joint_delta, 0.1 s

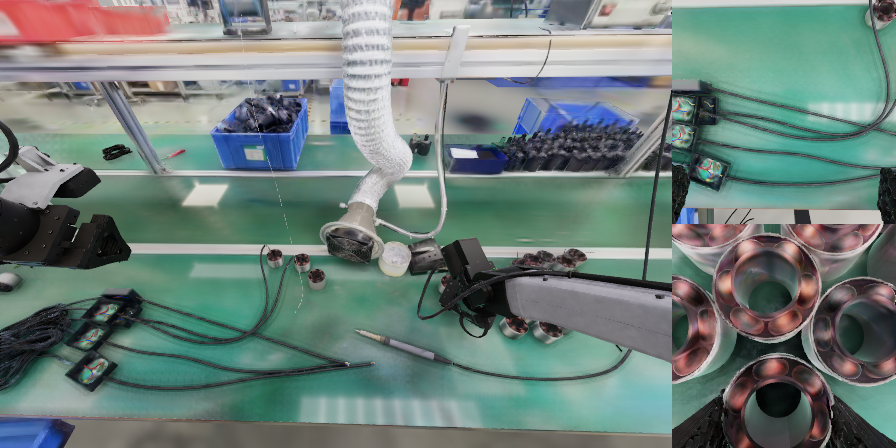R joints 13 97 50 -23 22 45, 349 -297 26, 39 -30 -87, -60 -80 1, 44. L joints 11 77 98 -85 5 12, 272 352 299, 44 0 -90, -2 -100 -1, 94. Camera 51 -4 561, 73 2 -68, 2 -100 -1

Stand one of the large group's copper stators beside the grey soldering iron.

R502500493509494498456
